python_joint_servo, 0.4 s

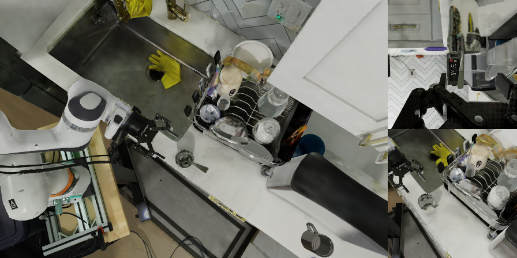R joints 0 -28 18 -163 -88 125 136, 443 -57 383, 59 -74 -32, 78 62 1, 79. Camera 473 -203 1171, 8 22 -97, 94 -34 0
arm.servo_j([-0.002, -0.487, 0.308, -2.838, -1.544, 2.183, 2.369])
arm.gripper.move(0.079)

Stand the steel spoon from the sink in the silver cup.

arm.servo_j([0.005, -0.504, 0.306, -2.847, -1.529, 2.178, 2.350])
arm.gripper.move(0.080)
